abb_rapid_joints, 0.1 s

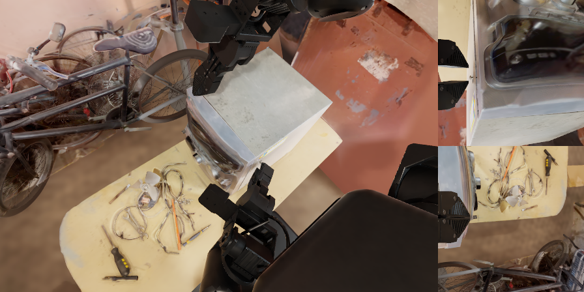R joints 41 -124 -64 -119 -75 51 38, 463 -118 405, 26 42 -87, 97 -14 22, 0. L joints 18 1 -37 -144 86 45 69, 242 -154 250, 40 -71 -58, -1 -64 77, 19. Camera 172 54 816, 33 -26 -91, -62 -78 0
T_ROB_R: MoveAbsJ [41.3,-123.9,-64.4,-118.7,-75.0,50.6,37.7], vmax, fine, tool0;
T_ROB_R: g_MoveTo 0.0;
T_ROB_L: MoveAbsJ [18.4,0.7,-37.2,-144.4,85.8,45.0,69.5], vmax, fine, tool0;
T_ROB_L: g_MoveTo 19.2;

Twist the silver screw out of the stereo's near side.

T_ROB_L: MoveAbsJ [14.1,2.7,-40.4,-142.0,85.4,40.6,69.3], vmax, fine, tool0;
T_ROB_L: g_MoveTo 15.3;
